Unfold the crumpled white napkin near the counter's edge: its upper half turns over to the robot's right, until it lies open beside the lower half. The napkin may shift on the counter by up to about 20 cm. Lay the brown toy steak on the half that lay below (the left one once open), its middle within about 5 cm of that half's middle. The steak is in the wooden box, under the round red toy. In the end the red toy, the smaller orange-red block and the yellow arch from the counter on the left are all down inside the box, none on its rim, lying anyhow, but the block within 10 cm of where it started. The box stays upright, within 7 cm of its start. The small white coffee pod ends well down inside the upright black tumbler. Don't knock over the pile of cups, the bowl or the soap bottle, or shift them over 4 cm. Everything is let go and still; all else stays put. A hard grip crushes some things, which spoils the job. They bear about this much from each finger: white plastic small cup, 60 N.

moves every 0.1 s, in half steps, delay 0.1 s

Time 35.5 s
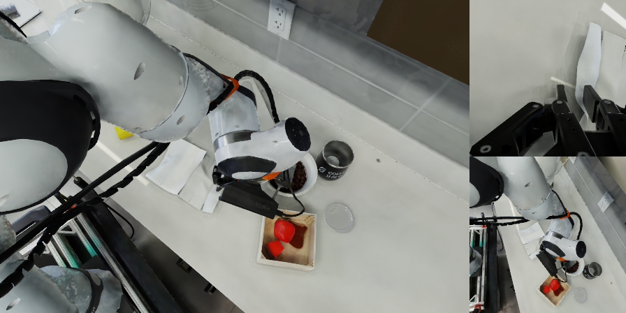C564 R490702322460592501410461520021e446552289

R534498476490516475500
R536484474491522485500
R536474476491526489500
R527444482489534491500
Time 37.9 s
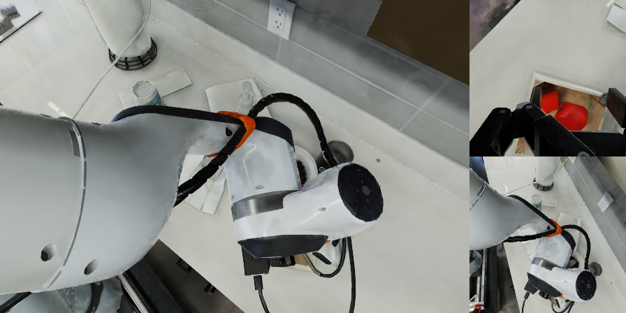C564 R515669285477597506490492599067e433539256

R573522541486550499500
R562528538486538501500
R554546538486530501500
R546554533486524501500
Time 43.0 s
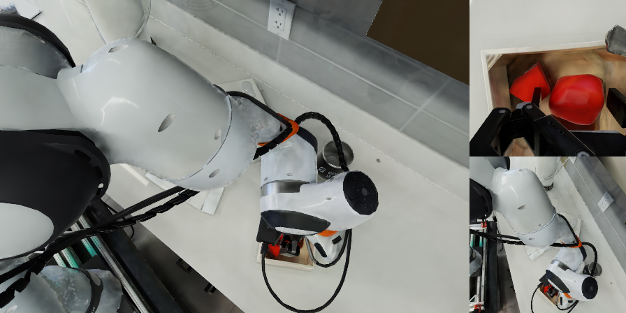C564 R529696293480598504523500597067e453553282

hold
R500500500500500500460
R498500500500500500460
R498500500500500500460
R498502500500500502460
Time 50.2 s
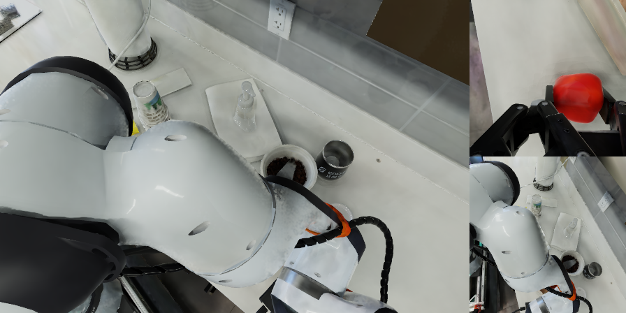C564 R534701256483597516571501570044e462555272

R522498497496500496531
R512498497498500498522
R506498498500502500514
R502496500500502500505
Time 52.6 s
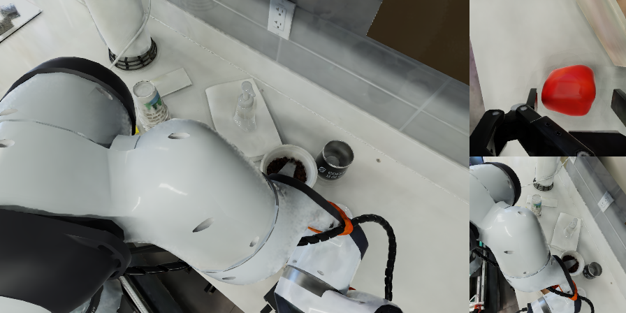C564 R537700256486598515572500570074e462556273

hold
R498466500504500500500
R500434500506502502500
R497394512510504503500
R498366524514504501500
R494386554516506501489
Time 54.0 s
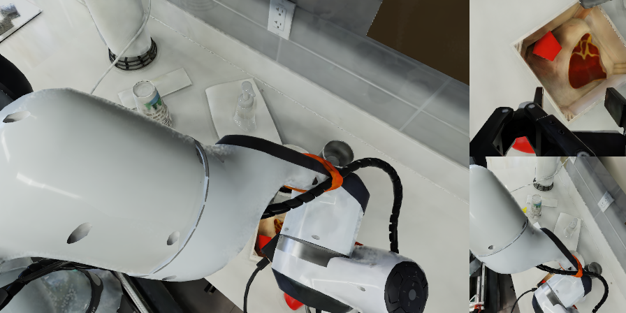C564 R532679280481594528574495567063e448545266

R498530586510506499500
R501554568506506496500
R507572549502506496500
R512566527
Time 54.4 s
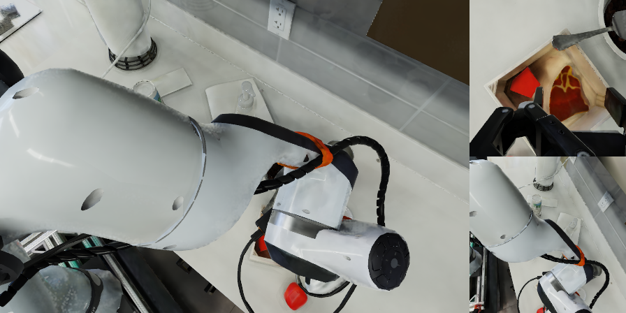C564 R529680293481592534576492564063e448546269

R515570511
R520566501
R520562499
R520556497
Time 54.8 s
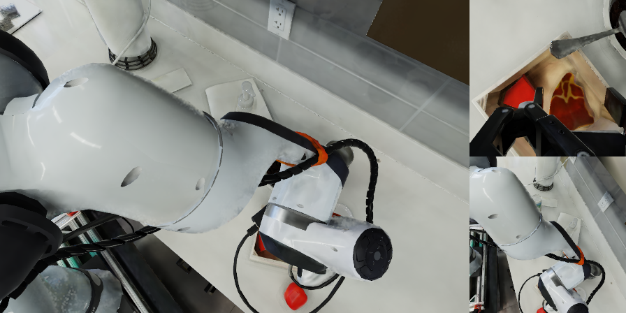C564 R528687296481592533577493563063e451548272

R520552497
R520546495
R520542495
R520542495
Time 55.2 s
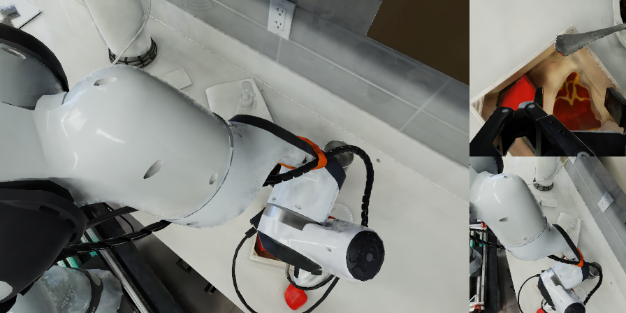C564 R528692295481592533577493564063e453550275

R520540495
R518540495
R520536495
R520530497
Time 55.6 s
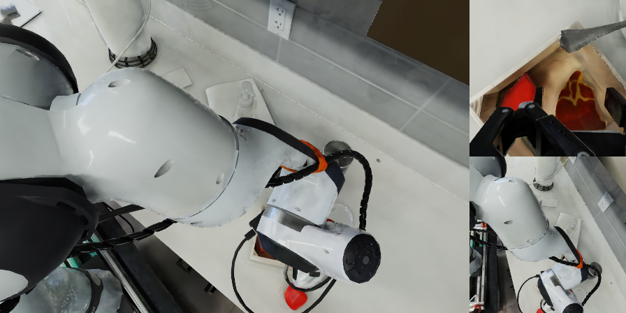C564 R527695295481592533577493564063e454551275

R520526497
R522524499
R522524497
R522524497
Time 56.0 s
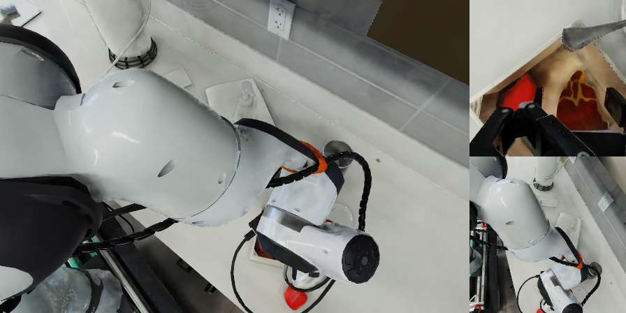C564 R527695295481592533577493564063e455551276

R518522497
R514520497
R510520497
R506518496
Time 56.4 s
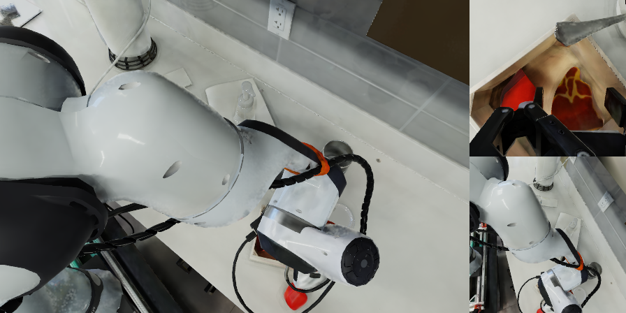C564 R529696295483592534577491563063e456552276

R502518496
R498516496
R494514496
R494510496
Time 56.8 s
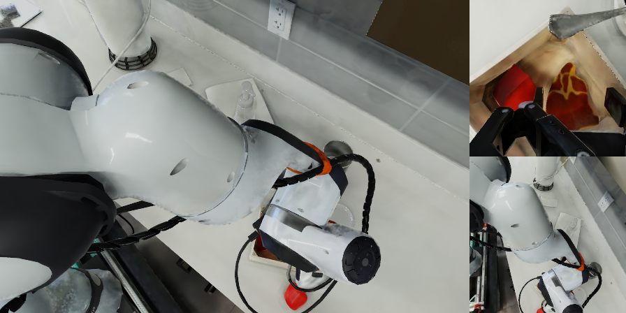C564 R531697295484593534577490563063e456553277

R492510495
R492510495
R494492496
R496476498
R498460498
R498446500
R496446502
R492452503
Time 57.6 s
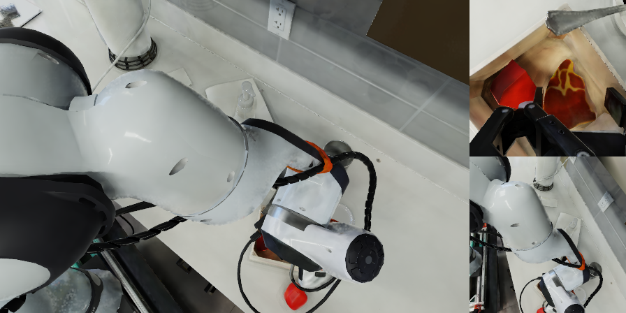C564 R532696295484593532576490564063e456553276

R488460505
R484468503502502506500
R482472503502502506500
R482472503502502506500
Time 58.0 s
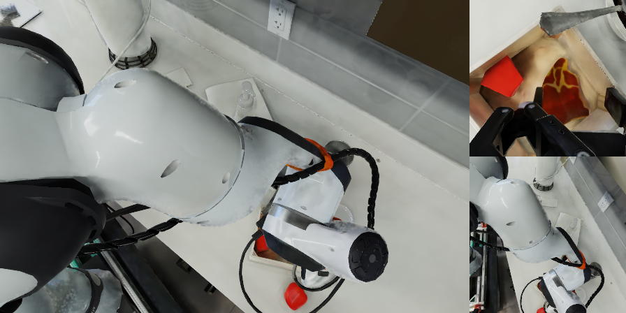C564 R533693295485593533576490564063e455552275

R484474503
R488478503
R490488503
R490498501
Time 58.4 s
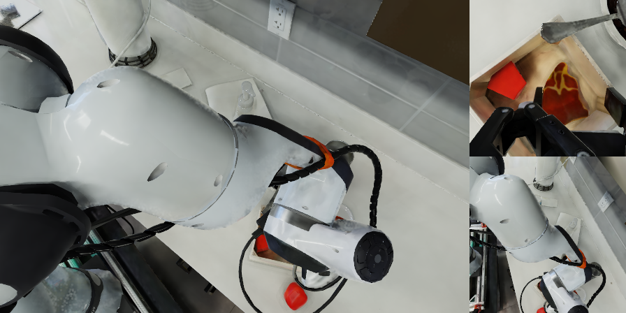C564 R532690295483593533577491563063e454550274

R494504500
R498506498
R502504498
R504502498
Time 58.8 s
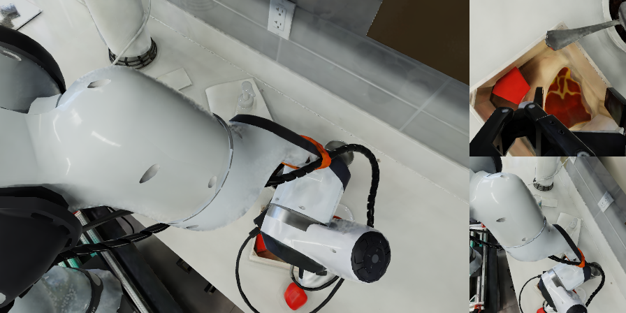C564 R530690296483592534577491563063e453550274

R506502498
R506502498
R506502498
R506502498
R506502500
R506502500
R506502500
R506502500
R506502500
R504502500
R504502500
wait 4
R504504500501494490460
R506504498499488480460
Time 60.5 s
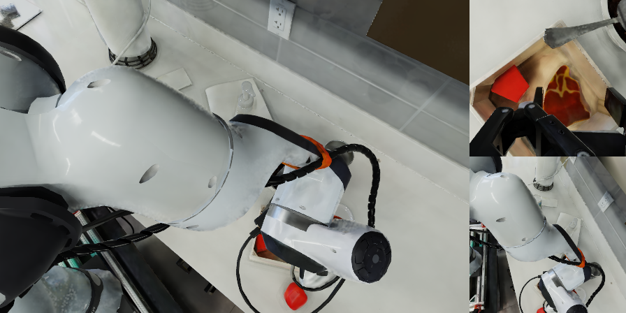C564 R531689295484593534577491563062e453550274

R506502500500482468460
R500500502503478462460
R496496504505476458460
R492490503507476456468
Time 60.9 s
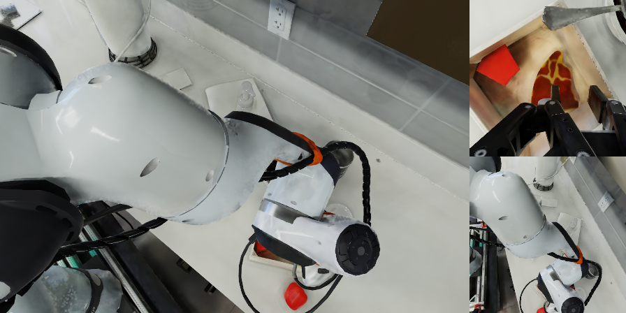C564 R535691295495595530568481571028e452549274

R490486501507476454478
R490486499507474454487
R488486497507476456500
R490488495505476458500
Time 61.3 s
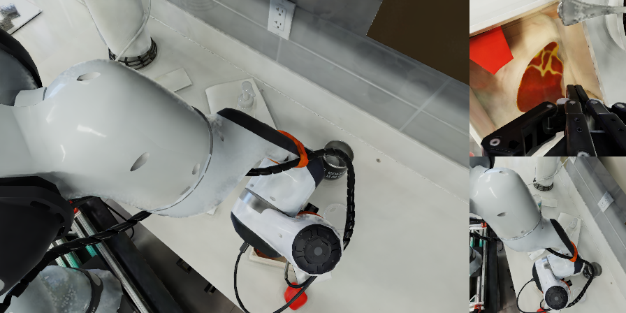C564 R537692296513594532552466578001e450548274

R494498496504482468500
R496506498503488478500
R498508498503494488500
R500514498501498492500
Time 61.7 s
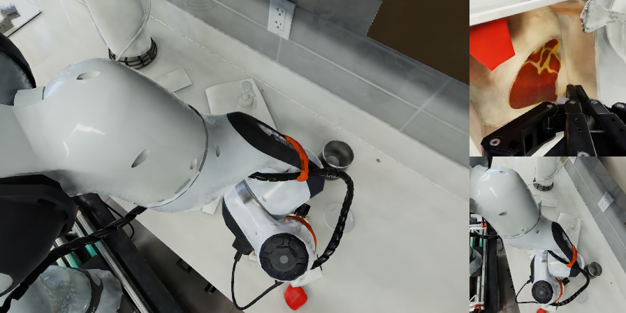C564 R537693297524590536539457582001e450548274

R502518498
R506520498
R510522499
R512522499
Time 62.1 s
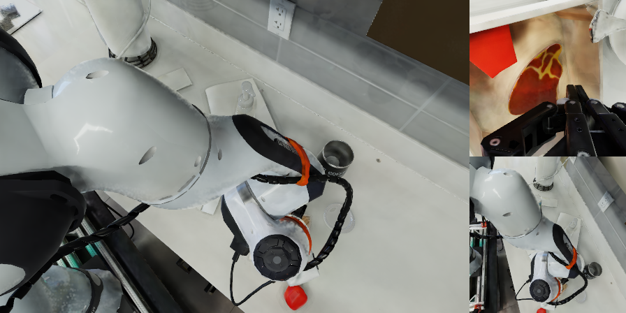C564 R536695298525590536537457582001e451549275

R514522499
R512516499
R510510497
R508506495
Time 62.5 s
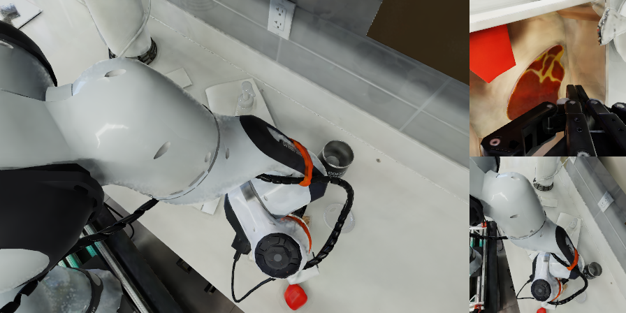C564 R537697299525590536537457582001e453550276

R508502495
R507502492
R505500492
R502500494
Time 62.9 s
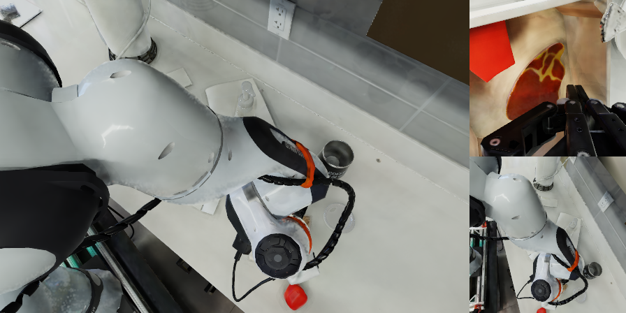C564 R538698299526590536537456582001e453551276

hold
hold
hold
hold
